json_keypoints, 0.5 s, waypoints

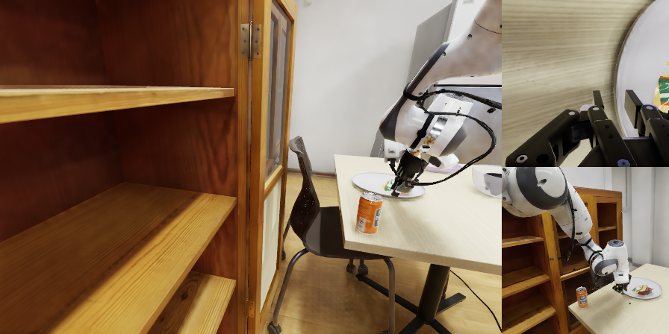R 665 -319 48, 39 -7 -92, 71 -62 34, 29. Camera 94 407 385, 90 -31 -31, -32 -95 0
{"arm": {"points": [618.4, -310.8, 158.6, 647.5, -303.7, 39.8, 681.9, -333.9, 56.4]}}

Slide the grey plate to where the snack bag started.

{"arm": {"points": [634.1, -318.7, 132.3, 669.6, -316.7, 16.0, 697.2, -341.0, 30.8]}}
